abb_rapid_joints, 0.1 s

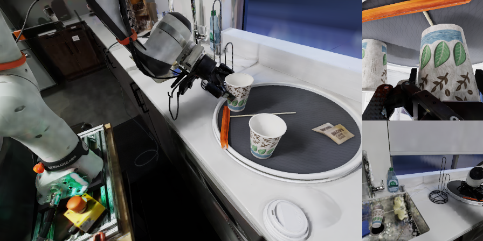R joints 14 12 -11 -133 -95 141 136, 590 -80 305, 51 -62 -59, 77 63 0, 76. Camera 264 -495 676, 19 71 -67, 90 -40 -16
MoveAbsJ [13.6,11.8,-11.3,-133.4,-95.3,141.1,136.5], vmax, fine, tool0;
g_MoveTo 75.8;

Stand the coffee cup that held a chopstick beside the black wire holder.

MoveAbsJ [16.6,9.4,-8.9,-135.9,-92.9,136.6,137.1], vmax, fine, tool0;
g_MoveTo 76.3;
